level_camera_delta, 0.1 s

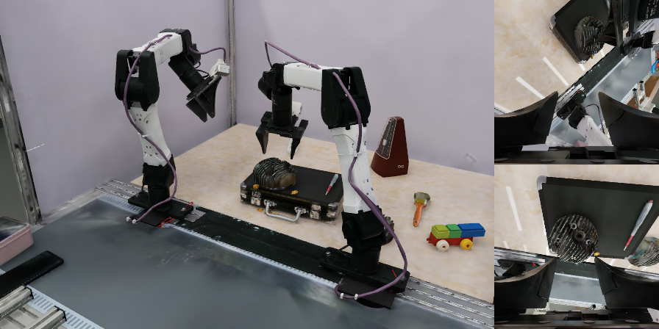R 95 503 1173, 7 95 29, 93 4 -36, 83. L -116 413 1247, 65 75 -11, 36 -44 -82, 84. Camera 670, 0 42 91, 100 0 0

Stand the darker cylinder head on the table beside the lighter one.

R498497510504500501501 L500500500500500500499
